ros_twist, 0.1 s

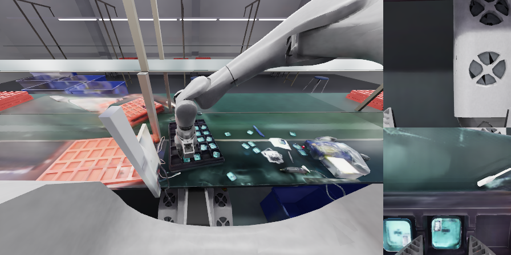R 134 55 72, 15 2 -99, -18 98 0, 46. L -176 288 -242, 37 0 -93, 0 -100 0, 118. Base. Camera -229 24 564, 78 0 -63, 0 -100 0

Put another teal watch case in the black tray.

right_twist: {linear: {x: 0.000, y: 0.000, z: 0.000}, angular: {x: 0.00, y: 0.00, z: 0.00}}
right_gripper: {position: 0.047}
left_twist: {linear: {x: 0.000, y: 0.000, z: 0.000}, angular: {x: 0.00, y: 0.00, z: 0.00}}
left_gripper: {position: 0.118}
cmd_vel: {linear: {x: 0.000, y: 0.000}, angular: {z: 0.00}}
